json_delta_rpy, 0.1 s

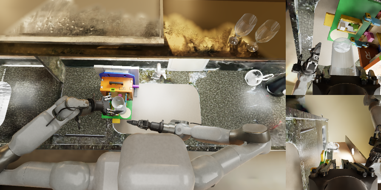R 266 61 150, 16 99 0, 0 0 100, 18. L 335 102 236, 21 -70 -68, 96 29 0, 61. Camera 50 -5 1217, 33 -1 -94, 1 -100 1

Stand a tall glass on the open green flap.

{"left": {"position": {"x": 0.5, "y": -3.9, "z": -3.9}, "rotation": {"roll": 0.6, "pitch": -0.1, "yaw": -0.3}, "grip": 0.55}}
